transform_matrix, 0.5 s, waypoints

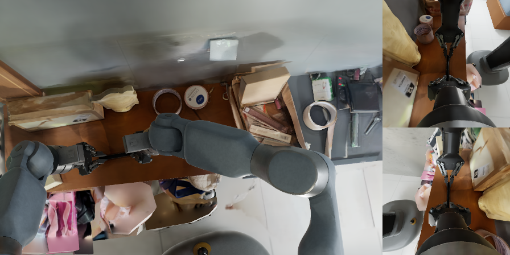R 539 90 12, 4 43 -90, 100 -10 0, 12. L 550 171 11, -5 -42 -90, -99 12 0, 11. Camera 392 -51 1363, 12 -4 -99, -31 -95 0
right matrix: 0.089 0.995 0.041 0.539 0.900 -0.098 0.426 0.090 0.428 -0.001 -0.904 0.012; gripper: 0.012
left matrix: -0.103 -0.993 -0.053 0.550 -0.899 0.116 -0.423 0.171 0.427 0.004 -0.904 0.011; gripper: 0.011

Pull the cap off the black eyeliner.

right matrix: 0.090 0.995 0.040 0.539 0.900 -0.098 0.425 0.083 0.427 -0.002 -0.904 0.015; gripper: 0.000
left matrix: -0.103 -0.993 -0.053 0.551 -0.898 0.116 -0.424 0.184 0.427 0.004 -0.904 0.014; gripper: 0.000
